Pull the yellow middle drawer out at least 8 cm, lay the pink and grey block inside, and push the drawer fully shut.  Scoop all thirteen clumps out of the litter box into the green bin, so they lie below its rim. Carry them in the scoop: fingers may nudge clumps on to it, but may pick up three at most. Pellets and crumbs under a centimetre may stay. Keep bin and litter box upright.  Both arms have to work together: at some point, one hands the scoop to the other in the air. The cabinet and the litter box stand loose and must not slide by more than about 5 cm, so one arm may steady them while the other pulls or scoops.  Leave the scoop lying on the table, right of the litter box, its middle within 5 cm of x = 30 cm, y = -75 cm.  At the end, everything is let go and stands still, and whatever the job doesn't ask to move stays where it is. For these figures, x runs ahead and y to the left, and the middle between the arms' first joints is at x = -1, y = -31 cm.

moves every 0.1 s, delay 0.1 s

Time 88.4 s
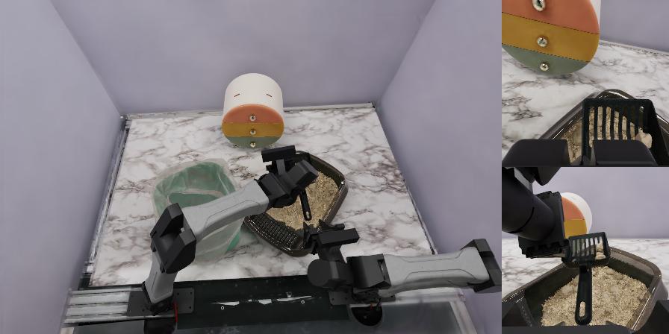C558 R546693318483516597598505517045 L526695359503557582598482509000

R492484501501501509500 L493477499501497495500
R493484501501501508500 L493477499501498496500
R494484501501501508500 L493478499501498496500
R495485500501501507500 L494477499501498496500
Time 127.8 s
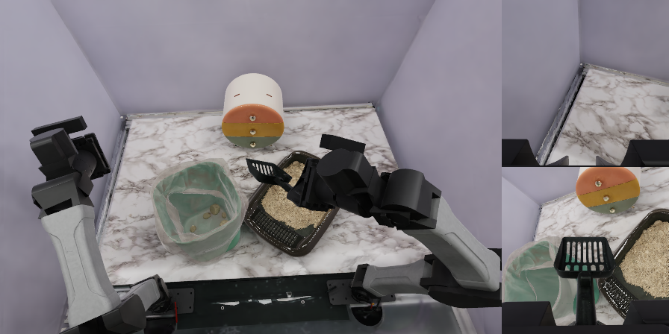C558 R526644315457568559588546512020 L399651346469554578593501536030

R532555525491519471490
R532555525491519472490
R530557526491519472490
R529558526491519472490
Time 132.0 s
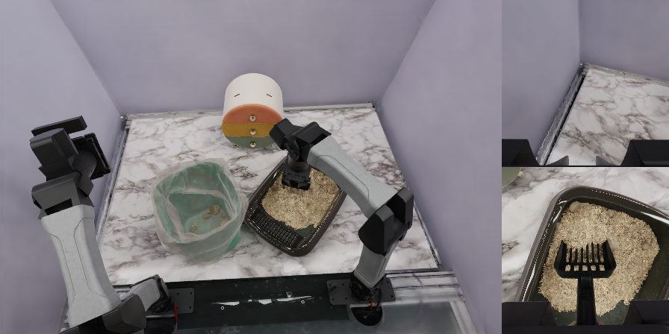C558 R536691348511596526595497470020 L399651346469554578593501536030

R489501503499497503490
R492501502
R496501500
R498501500
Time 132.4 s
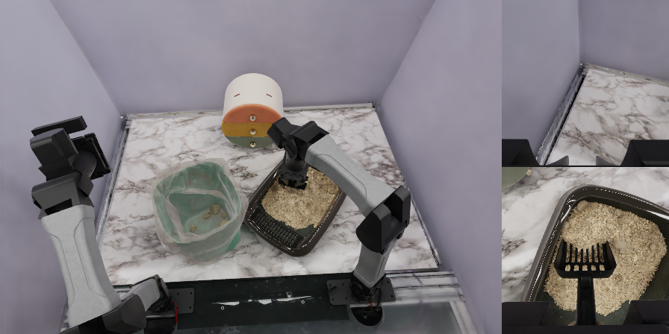C558 R534691348509596526596499472020 L399651346469554578593501536030

hold
R504500506
R510499512
R515499517
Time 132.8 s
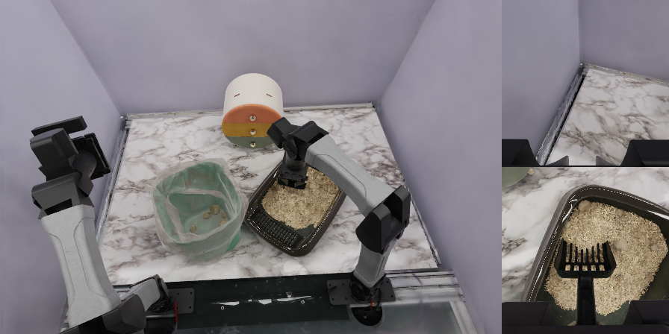C558 R534691349508596526596499473020 L399651346469554578593501536030

R518499520
R519498521501502499490
R517496520501503499490
R512496514
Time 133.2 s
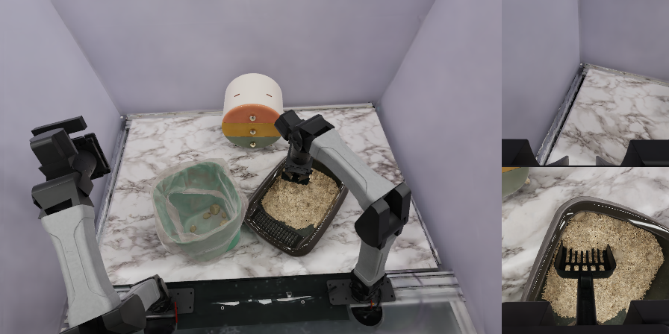C558 R537690354507597525596500473020 L399651346469554578593501536030

R514497513501503498490
R514498512500503498490
R514497512500504498490
R512498510500504498490
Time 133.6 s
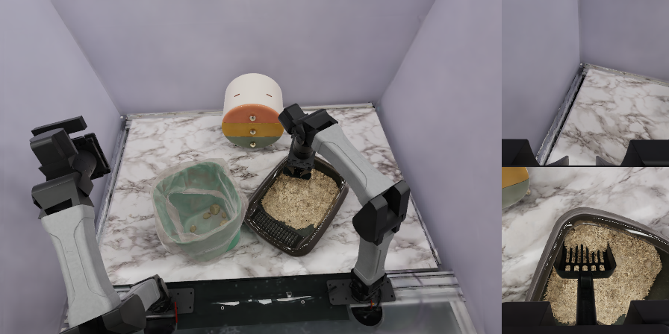C558 R539689358507596525596501471020 L399651346469554578593501536030

R511499508500507498490
R510499508500510498490
R510499510501513498490
R510499510501513498490
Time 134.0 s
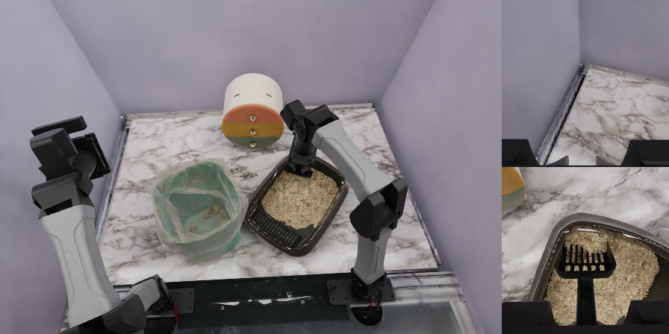C558 R540688360508597524595500468020 L399651346469554578593501536030

R509501509503517497490
R509502509504522496490
R509502508504519496490
R510502507504514495490
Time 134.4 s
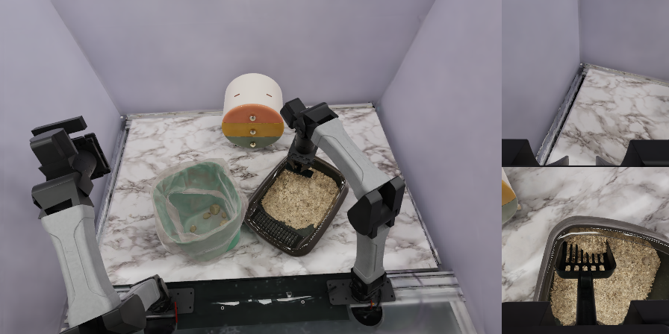C558 R540688361509597524590502456020 L399651346469554578593501536030

R511502506503509494490
R512502505503507494490
R513502505502506494490
R513502505502505494490
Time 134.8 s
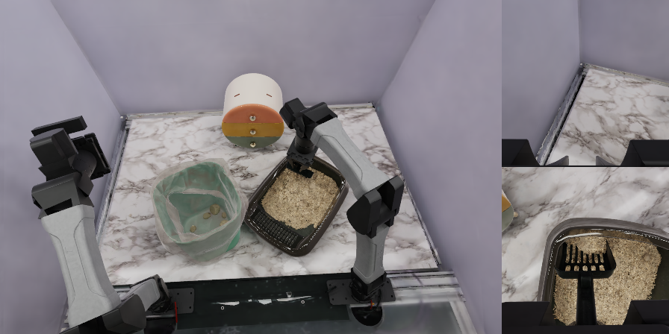C558 R539688361511596524587503451020 L399651346469554578593501536030

R512502504502504494490
R510502503501503495490
R508502502501502496490
R506502502
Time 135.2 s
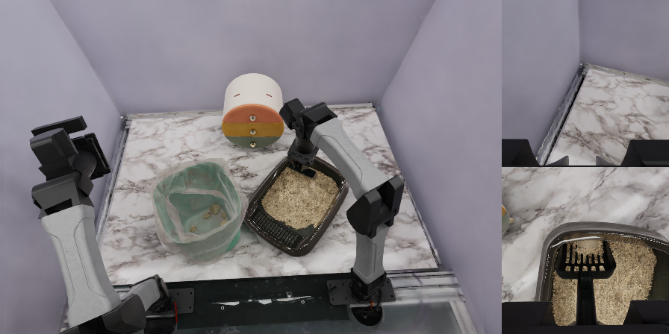C558 R541688362515596525586501448020 L399651346469554578593501536030

R503501501
R502501501
R502501501
R502501501
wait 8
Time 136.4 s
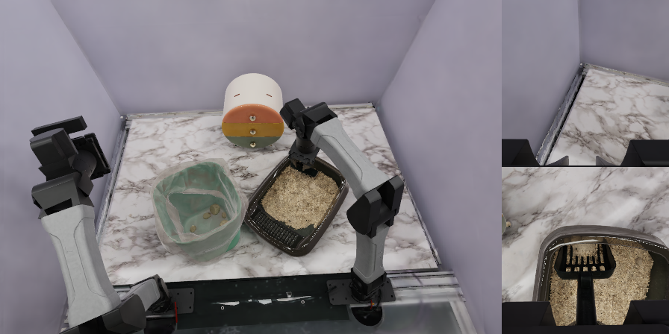C558 R542688362516595525585499447020 L399651346469554578593501536030

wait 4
R497501497503500498490
R495502495506500496490
R493502493509500495490
R492498494513500495490
R492498494514501495490
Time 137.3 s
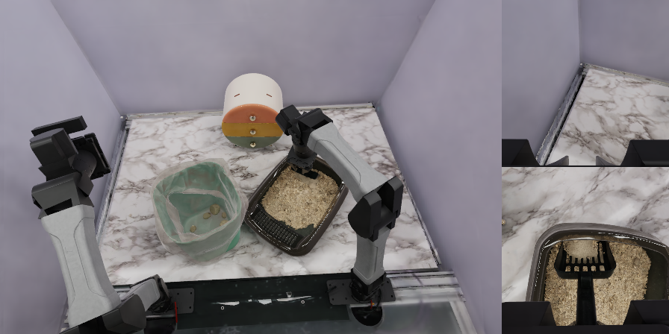C558 R541691360521594528586496449020 L399651346469554578593501536030

R492498494515502495490
R492499494516502495490
R492499494517502494490
R493499495519502494490
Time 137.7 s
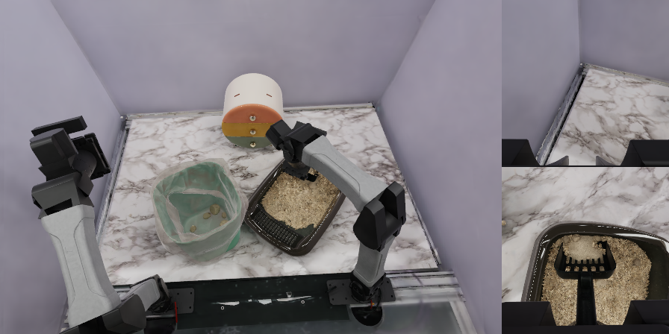C558 R539695357528588538586495449020 L399651346469554578593501536030

R493500496520502494490
R494502496522502493490
R494503497523502493490
R495504496524501492490
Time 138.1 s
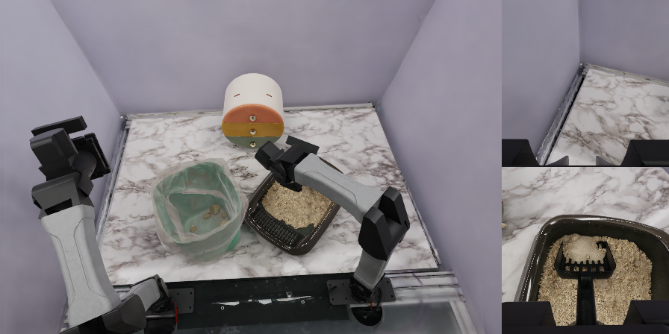C558 R538700353536578551586493449020 L399651346469554578593501536030

R496504494525500492490
R500505491526497493490
R502505488526495493490
R502500482523494495490
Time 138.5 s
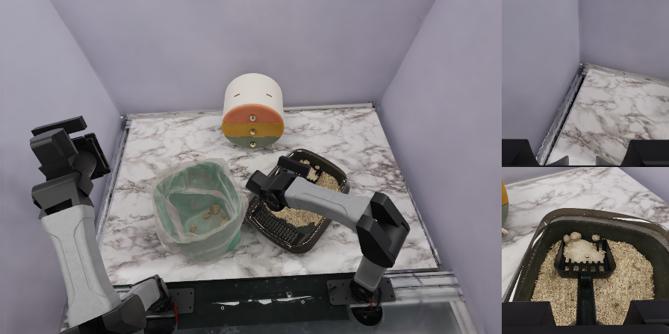C558 R538708349543560568587493451020 L399651346469554578593501536030

R498495477519494497490
R493489470514494501490
R488487466509494505490
R489485468506495506490
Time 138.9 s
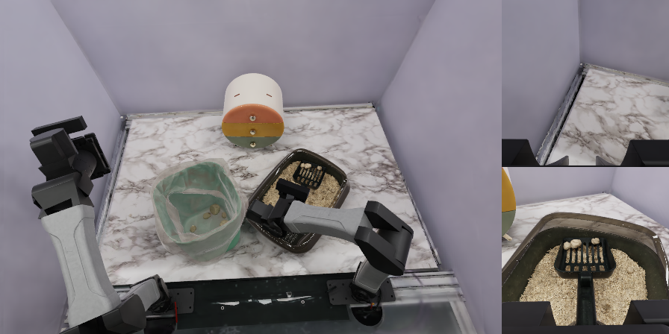C558 R539710342543542580590493456020 L399651346469554578593501536030

R498485472503494505490
R505486475502494504490
R508487477500493503490
R504487480500493503490
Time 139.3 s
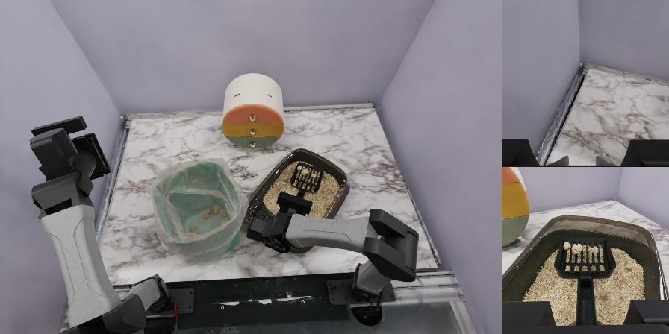C558 R539708335537537585592498461020 L399651346469554578593501536030

R501489483499494503490
R500491484498494502490
R500493484498494502490
R501493483498494502490
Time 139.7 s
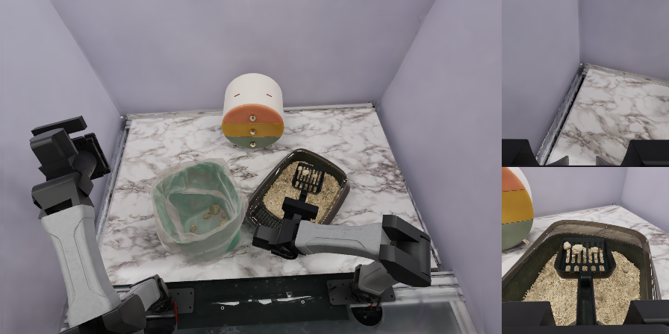C558 R540706332532535588594500466020 L399651346469554578593501536030

R501493483498494502490
R500494486497495502490
R499495489497497502490
R499496491496498502490
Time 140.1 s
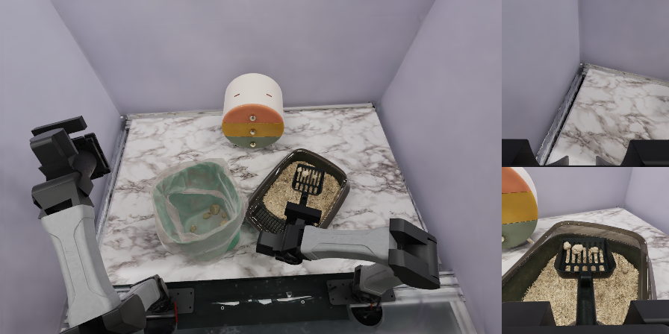C558 R541705330529533590595500469020 L399651346469554578593501536030

R498496491496498502490
R498497492496498502490
R497496492496498503490
R497497493497498503490
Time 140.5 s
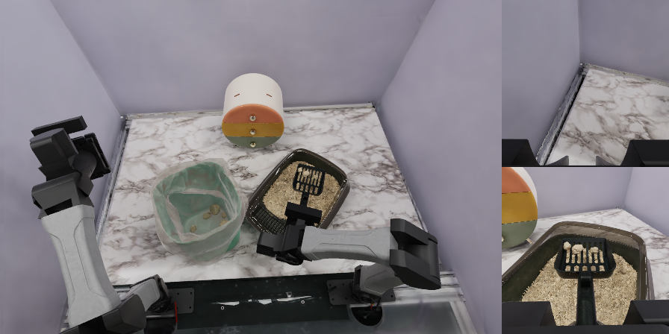C558 R542704329529533590595499470020 L399651346469554578593501536030

R497499494497499503490
R497501496497499502490
R498502498497500502490
R497501499
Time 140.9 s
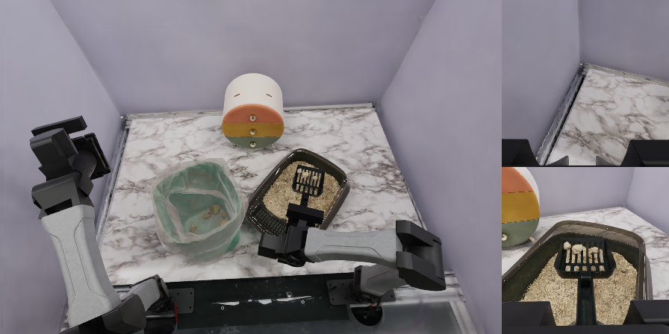C558 R542704328527535590596500471020 L399651346469554578593501536030

R498500500
R498499501
R499499501
R499499501
